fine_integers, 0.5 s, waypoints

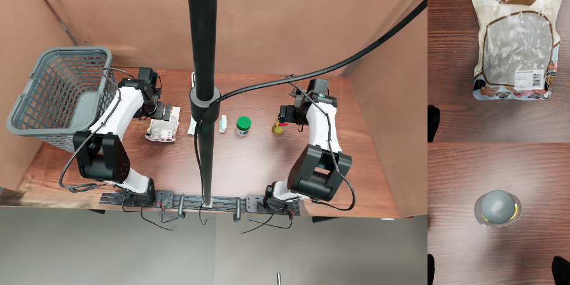R 327 -324 184, 42 -1 -91, -6 -100 -2, 89. L 312 247 177, 26 11 -96, 0 -99 -12, 99. Camera -159 -11 880, 45 0 -89, 4 -100 2
32661,-32435,18434,-30596,911,-6744,8922,31186,24731,17701,-29972,242,-3965,9890

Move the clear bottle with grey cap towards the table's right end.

30561,-32753,22718,-30511,665,-7889,9913,31184,24755,17700,-29969,229,-3977,9940
